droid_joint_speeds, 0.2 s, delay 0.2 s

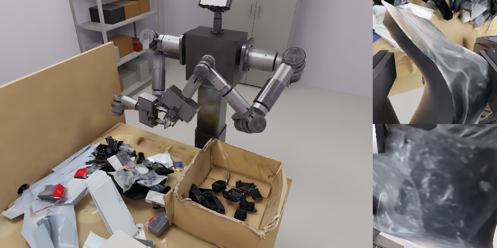R joints 120 -104 -69 -87 68 108 20, 416 -48 285, 5 100 -8, 0 -8 -100, 61. L joints -144 -104 139 -97 -53 105 -82, 449 -21 303, 0 -49 -87, 1 -87 49, 42. Camera 1281 507 957, -73 -39 -56, -47 88 0

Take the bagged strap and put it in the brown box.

[-0.01, -0.01, -0.01, -0.01, -0.01, 0.00, 0.00, 0.00, 0.00, 0.00, 0.00, 0.00, 0.00, 0.00, 0.00, 0.56]
